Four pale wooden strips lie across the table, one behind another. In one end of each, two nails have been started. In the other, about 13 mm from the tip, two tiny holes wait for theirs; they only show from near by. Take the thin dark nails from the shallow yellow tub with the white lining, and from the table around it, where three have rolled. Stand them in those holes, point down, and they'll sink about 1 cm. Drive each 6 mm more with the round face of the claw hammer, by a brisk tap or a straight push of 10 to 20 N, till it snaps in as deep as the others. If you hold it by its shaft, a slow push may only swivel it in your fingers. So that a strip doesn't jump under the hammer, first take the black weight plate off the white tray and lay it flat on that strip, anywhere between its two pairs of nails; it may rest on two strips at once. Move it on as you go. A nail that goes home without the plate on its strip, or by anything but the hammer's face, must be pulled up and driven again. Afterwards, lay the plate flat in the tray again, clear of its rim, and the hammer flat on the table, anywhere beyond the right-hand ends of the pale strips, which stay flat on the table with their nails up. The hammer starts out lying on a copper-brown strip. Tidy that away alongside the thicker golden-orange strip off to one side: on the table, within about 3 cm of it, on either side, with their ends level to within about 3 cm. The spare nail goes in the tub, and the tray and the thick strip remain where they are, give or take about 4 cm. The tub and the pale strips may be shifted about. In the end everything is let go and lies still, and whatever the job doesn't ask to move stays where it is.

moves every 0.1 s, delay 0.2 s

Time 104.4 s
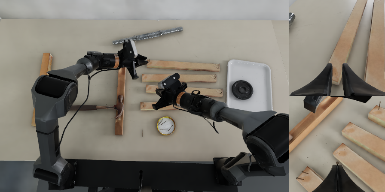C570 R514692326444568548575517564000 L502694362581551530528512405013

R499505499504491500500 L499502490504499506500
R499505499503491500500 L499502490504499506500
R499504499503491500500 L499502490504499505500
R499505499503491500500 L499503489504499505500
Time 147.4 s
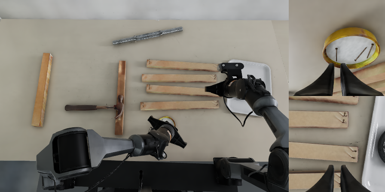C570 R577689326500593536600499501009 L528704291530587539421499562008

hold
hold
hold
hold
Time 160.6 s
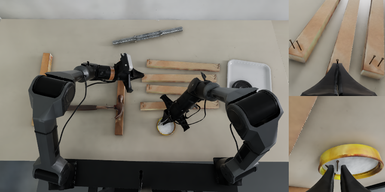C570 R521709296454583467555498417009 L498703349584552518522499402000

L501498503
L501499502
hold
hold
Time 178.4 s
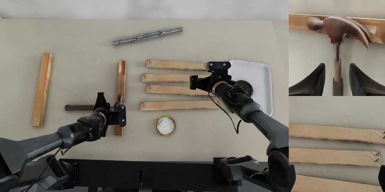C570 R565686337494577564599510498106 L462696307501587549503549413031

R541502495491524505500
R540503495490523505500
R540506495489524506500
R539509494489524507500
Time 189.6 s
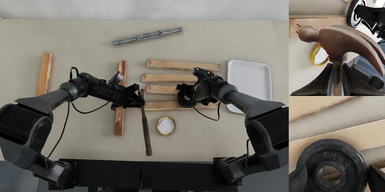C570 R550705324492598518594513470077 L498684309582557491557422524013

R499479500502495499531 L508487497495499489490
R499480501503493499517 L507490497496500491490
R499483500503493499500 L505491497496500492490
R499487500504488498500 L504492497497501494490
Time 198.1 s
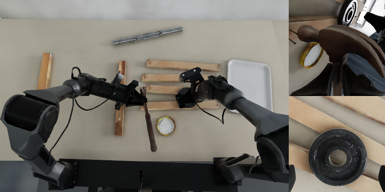C570 R548697321491597522591500541106 L501685311588547490548417530013

L497508497
L497509496499500503490
L496510495499500503490
L497508495498500502490
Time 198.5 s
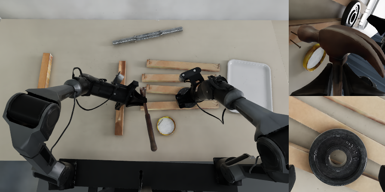C570 R548697321491597522591500541106 L500687312587548491549418530013

L497506494
L497506494
L497506494
L498505494
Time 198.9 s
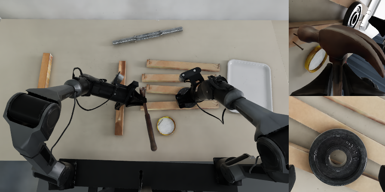C570 R548697321491597522591500541106 L500688312587549491549418530013

L498505494
L498503496
L499502496
L499501497
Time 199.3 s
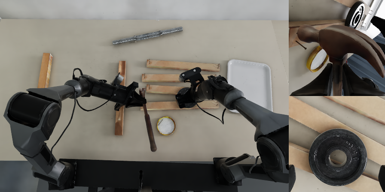C570 R548697321491597522591500541106 L500689312586549491550419531013

L499501497
L500500498
hold
hold
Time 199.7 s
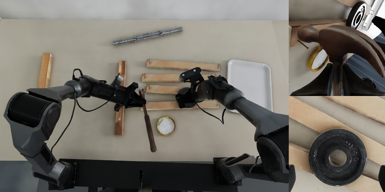C570 R548697321491597522591500541106 L499689311586550490550419532013

L504488500501501496490
L508477501503502493490
L511467502504503489490
L514458503506503486490
L508457501503501494490
L500461499501498504490
L497479500500497506490
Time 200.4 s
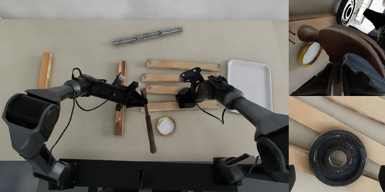C570 R548697321491597522591500541106 L502681310590542488544415529013

L496495501501498505490
L497505504502498502490
L497507504503498501490
L498508504503498500490
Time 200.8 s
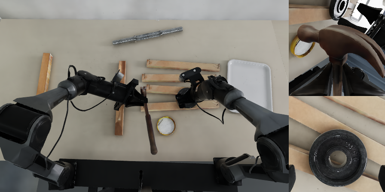C570 R548697321491597522591500541106 L501677308588546488548418532013

L498508505503498500490
L498508506502498500490
L498506507502497500490
L499503507502497500490
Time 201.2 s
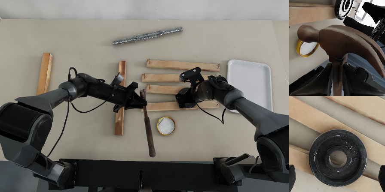C570 R548697321491597522591500541106 L500680306587547487549418530013

L500501508502497500490
L500500509503497500490
L500499509503497499490
L500499509502497499490
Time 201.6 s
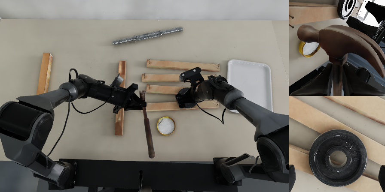C570 R548697321491597522591500541106 L500681306587547487549418531013

L500499508502497500490
L500499507
L500499505
L500498503
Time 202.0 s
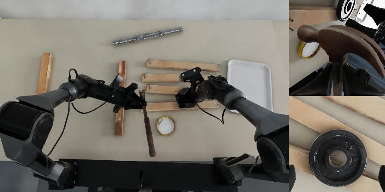C570 R548697321491597522591500541106 L500681307587547489548418531013

L500498502
L500498501
L501498501
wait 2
L502501498
L502503496
L503505494
L503506490
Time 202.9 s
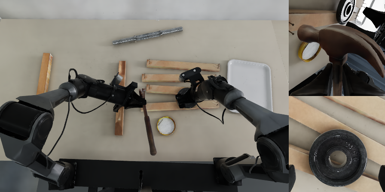C570 R548697321491597522591500541106 L500681309588547491548418530013

L504508488
L503507489
L502505491
L501504493
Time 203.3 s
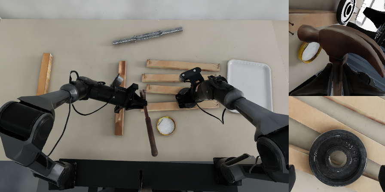C570 R548697321491597522591500541106 L501682307588547491548417530013

L500503494
L500503494
L500503494
L500502495
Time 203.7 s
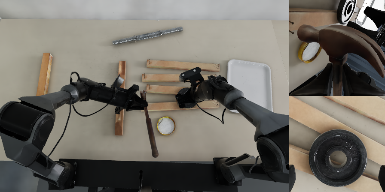C570 R548697321491597522591500541106 L501683306588547491548417530013

L500501497
hold
hold
L500505500500501499490
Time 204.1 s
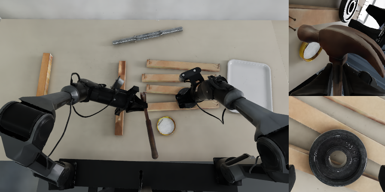C570 R548697321491597522591500541106 L501683305587548490548418530013

L500508500
L500509500
L499509499498500500490
L498509498
L497510498498500502490
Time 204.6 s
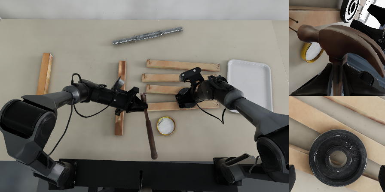C570 R548697321491597522591500541106 L501685305587547490548417529013

L497511498498500502490
L497510499498499503490
L497508499
L498507499
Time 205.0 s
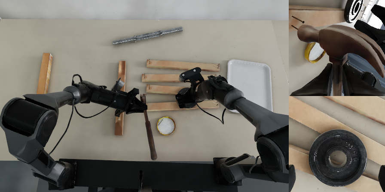C570 R548697321491597522591500541106 L501687305587548490549418530013

L498507499
L498507499
L498507499
L498507499
L498506499
L498506499
L498506499
L498505499
L498505499
L498505499
L498504499
L498504500
L498504500
L499504499
L499504500
L499503500
L499503500
L497509499499500503490
L495513498498500504490
L494516498498499506490
L493517497498499506490
L493518497497499507490
L492520498497499508490
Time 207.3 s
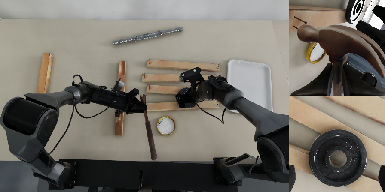C570 R548697321491597522591500541106 L501688305587548490549418530013

L491523498497498508490
L490525497497498509490
L490524497497499509490
L491520497497499508490
L491520497497499508490
L491520497497499508490
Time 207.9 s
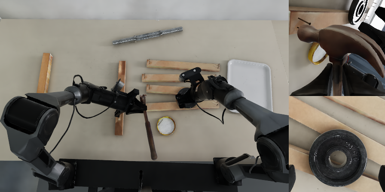C570 R548697321491597522591500541106 L500689305586549490550419531013

L491520497497499508490
L491520497497499508490
L491520497497499508490
L491520497497499508490
L496508499499499504490
L500497500500500499490
L504486501501501495490
L508475502503502491490
L510466502504502488490
L514456502505503485490
L509450504503502491490
L505445506501501498490
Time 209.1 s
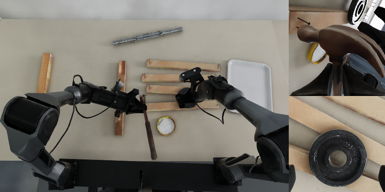C570 R548697321491597522591500541106 L501688305587548490549419531013

L503455507
L503469506504502496490
L503480505506503493490
L504482505506503492490
